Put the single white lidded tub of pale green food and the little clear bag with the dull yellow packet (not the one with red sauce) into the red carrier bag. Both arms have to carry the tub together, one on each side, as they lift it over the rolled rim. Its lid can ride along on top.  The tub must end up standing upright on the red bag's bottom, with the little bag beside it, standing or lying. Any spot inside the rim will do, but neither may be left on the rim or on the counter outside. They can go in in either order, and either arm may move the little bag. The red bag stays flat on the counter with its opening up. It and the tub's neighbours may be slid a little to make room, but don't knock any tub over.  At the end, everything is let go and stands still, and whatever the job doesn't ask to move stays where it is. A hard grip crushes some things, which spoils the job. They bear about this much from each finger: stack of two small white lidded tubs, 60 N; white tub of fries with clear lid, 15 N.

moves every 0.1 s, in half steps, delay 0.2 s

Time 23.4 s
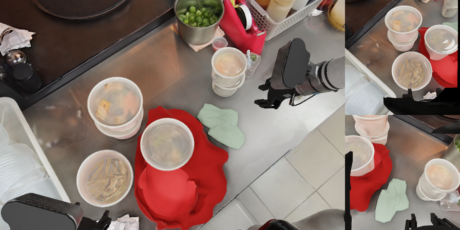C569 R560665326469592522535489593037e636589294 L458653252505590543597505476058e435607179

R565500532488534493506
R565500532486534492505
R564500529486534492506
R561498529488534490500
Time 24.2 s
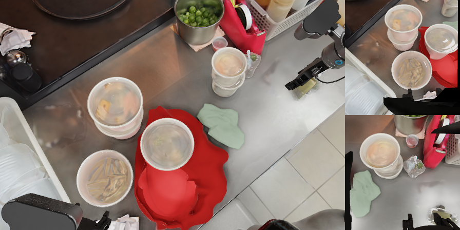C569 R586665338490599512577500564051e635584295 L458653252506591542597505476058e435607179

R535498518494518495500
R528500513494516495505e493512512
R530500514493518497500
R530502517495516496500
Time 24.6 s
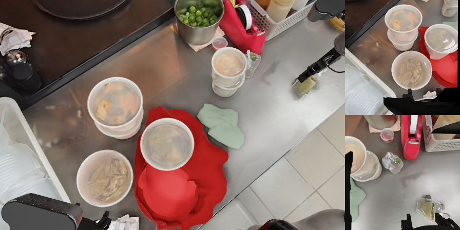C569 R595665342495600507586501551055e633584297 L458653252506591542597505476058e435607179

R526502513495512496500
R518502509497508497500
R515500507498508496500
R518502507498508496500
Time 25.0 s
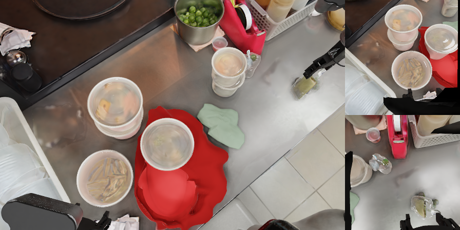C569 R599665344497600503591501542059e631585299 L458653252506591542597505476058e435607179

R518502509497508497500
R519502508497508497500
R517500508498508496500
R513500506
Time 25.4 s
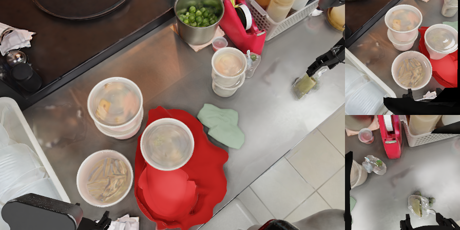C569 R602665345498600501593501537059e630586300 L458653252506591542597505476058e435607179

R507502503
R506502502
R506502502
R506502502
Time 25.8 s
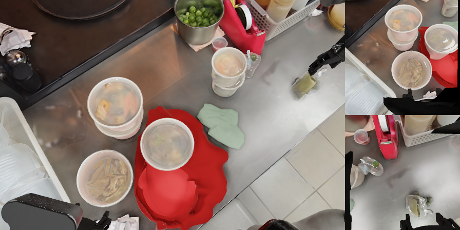C569 R603665346499600500594501534059e629586301 L458653252506591542597505476058e435607179

R507502501
R504500501
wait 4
R500520500
R499538502500498500500
R497560500
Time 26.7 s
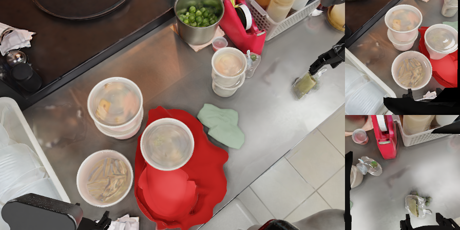C569 R604665346500600500594500534059e629587301 L458653252506591542597505476058e435607179

R497570500499496502500
R497546497
R497534497500500500494
R499538502500500500494
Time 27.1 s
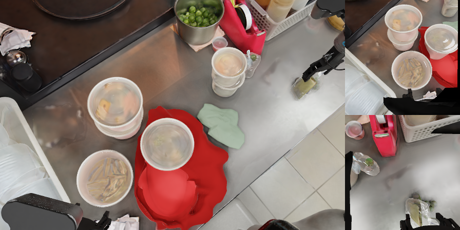C569 R604676347500600500593500536059e629592301 L458653252506591542597505476058e435607179

R500528497500500500460
R498508499500500500460
R499500502500498500460
R499500502502500501475
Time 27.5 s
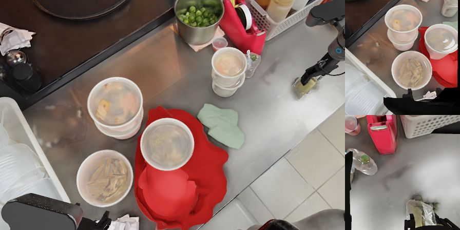C569 R604682346500600500594500535033e630595301 L458653252506591542597505476058e435607179

R498500499500500500476
R500500500500500500476
R499482502
R499464502
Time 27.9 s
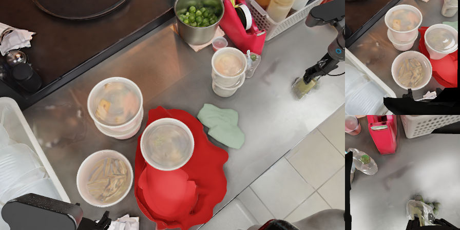C569 R604682346500600500593500536024e630595301 L458653252506591542597505476058e435607179

R499436502
R499416502
R491404498
R485400490
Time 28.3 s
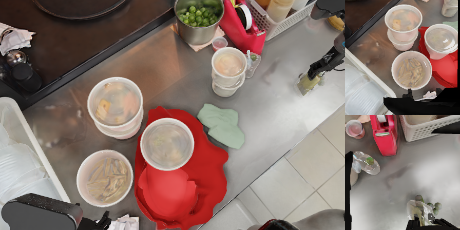C569 R604673346500600500593500536024e629590301 L458653252506591542597505476058e435607179

R480418486
R480436486e492478501
R486466492e495494503
R496490499
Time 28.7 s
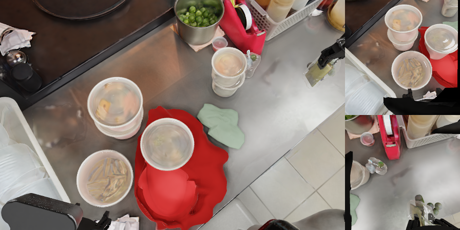C569 R600655344500600500594500535024e628582301 L458653252506591542597505476058e435607179

hold
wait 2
R481500485
R461500469500498500490
R446498459499494502490
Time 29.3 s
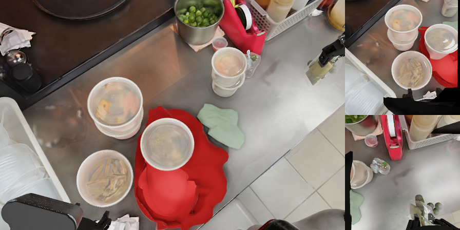C569 R599652343500600500594499535024e627581301 L458653252506591542597505476058e435607179

R444498458
R443498459502496501490
R443500459502494501490
R441500458499494502490
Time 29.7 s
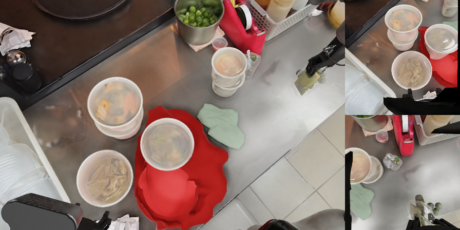C569 R587652334501600500593499536024e626581302 L458653252506591542597505476058e435607179

R440498457
R463498473
R463500473500494500490
R451500463
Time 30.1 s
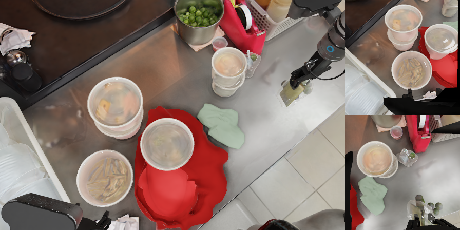C569 R577652327500600500592500539023e622581305 L458653252506591542597505476058e435607179

R438498455500494503490
R463500473
R463500473
R451500463500496500490
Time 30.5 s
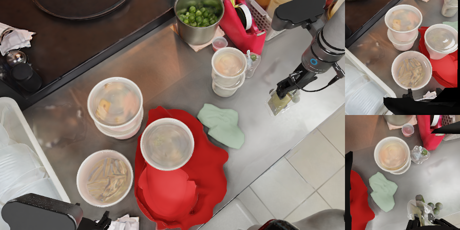C569 R569652320500600500592500540023e617581308 L458653252506591542597505476058e435607179

R440498454499492502490
R464500471
R464500471
R452500461500498500490
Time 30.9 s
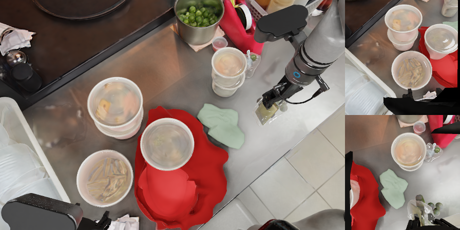C569 R560652314500600500591500541023e610581311 L458653252506591542597505476058e435607179

R438498453500492500490
R463498470500494500490
R463498470
R452500461498496499490
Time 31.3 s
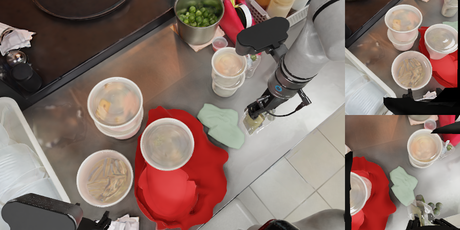C569 R551652307500600501591500542023e600581314 L458653252506591542597505476058e435607179

R440500454499492502490
R464500471
R463500473
R451500463500498500490
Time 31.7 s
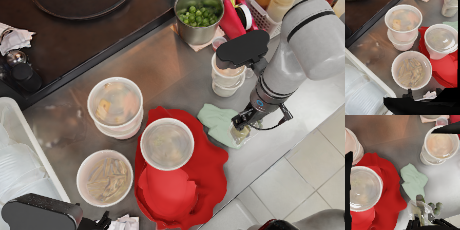C569 R542652300500600500590500544023e589581315 L458653252506591542597505476058e435607179

R440498454500494500490
R464500471
R464500471
R451500463500498500490
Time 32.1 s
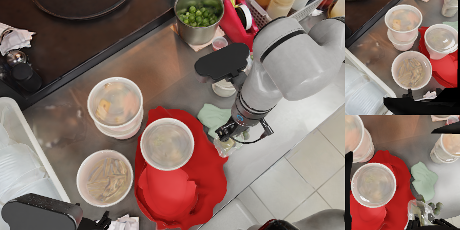C569 R533652293500600500589500545023e578581315 L458653252506591542597505476058e435607179

R439498451499494502490
R465500470
R464500471
R452500464500498500490
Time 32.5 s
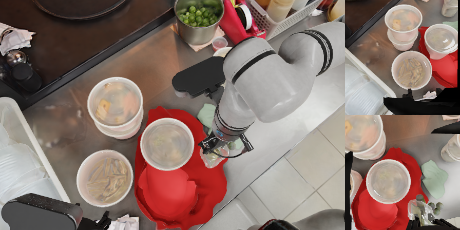C569 R524652286500600500588500547023e567580312 L458653252506591542597505476058e435607179

R441500452500494500490
R465500470
R465500470
R452500464500498500490
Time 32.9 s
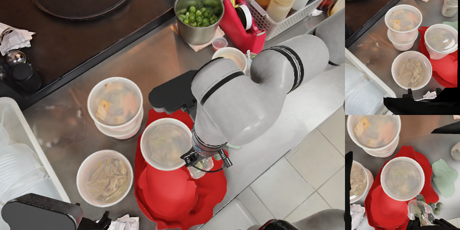C569 R515651280500600500588500548023e557580307 L458653252506591542597505476058e435607179

R442500451
R465502470
R467508471500496500490
R454514465500496500490
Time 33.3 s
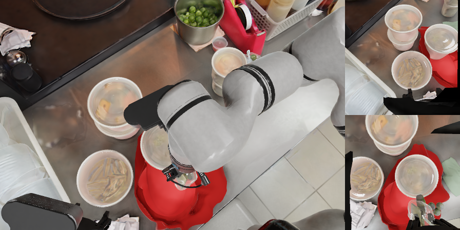C569 R506651273500600500587500549023e547579300 L458653252506591542597505476058e435607179

R445516453
R464538465
R481562479
R489570488
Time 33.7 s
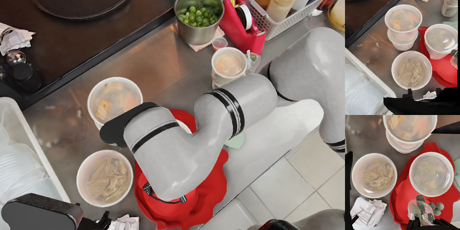C569 R496656265499600501586500551023e540582294 L458653252506591542597505476058e435607179

R495570491
R499572494
R501570496e499554504
R501566496e500552503
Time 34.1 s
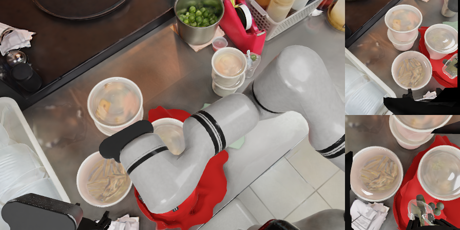C569 R494668264500600501586500551023e538589293 L458653252506591542597505476058e435607179

R502564494
R503536497498498499526
R501510496498498499526
R500502497499500502520
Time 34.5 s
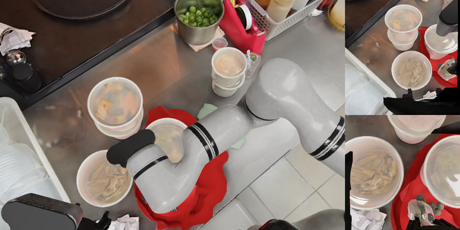C569 R494681264500600501586499551026e537597293 L458653252506591542597505476058e435607179

R501500496499500502505
hold
hold
hold
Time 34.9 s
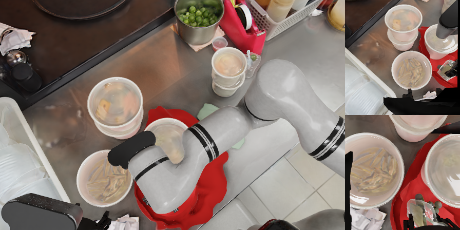C569 R495682264500600500586500552047e538598293 L458653252506591542597505476058e435607179

R498482499
R500462500
R502432504
R505410507
R522410530
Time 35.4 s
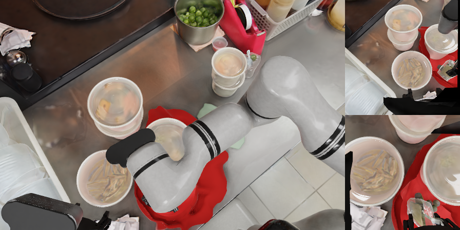C569 R495676264500600500586500551047e538595294 L458653252506591542597505476058e435607179

R541420551
R554434567
R556442571e558482547
R546456561e548488536
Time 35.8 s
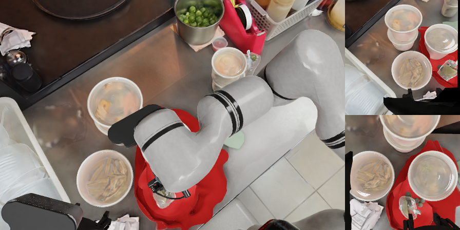C569 R500659270500600500585500552047e543586298 L458653252506591542597505476058e435607179

R538470546
R521484522
R508496506
hold
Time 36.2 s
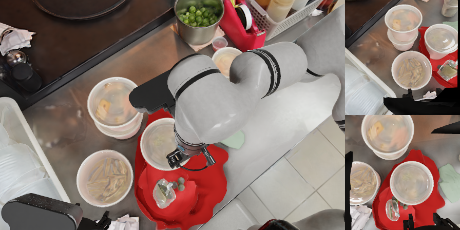C569 R509651281499600500586500551047e552583305 L458653252506591542597505476058e435607179

hold
hold
hold
hold
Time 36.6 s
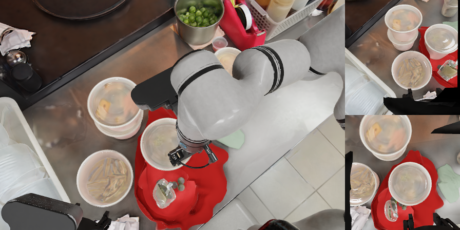C569 R509650282499600500586500551047e553582305 L458653252506591542597505476058e435607179

hold
hold
hold
hold
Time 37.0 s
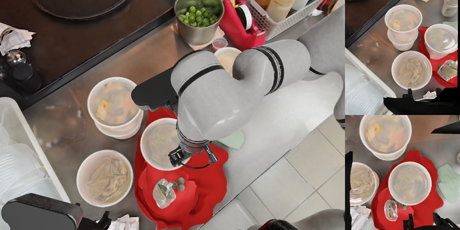C569 R509650281500600500586500551047e553582305 L458653252506591542597505476058e435607179

hold
hold
hold
hold
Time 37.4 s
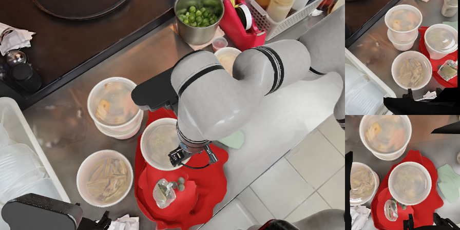C569 R509650281500600500586500551047e553582305 L458653252506591542597505476058e435607179

done
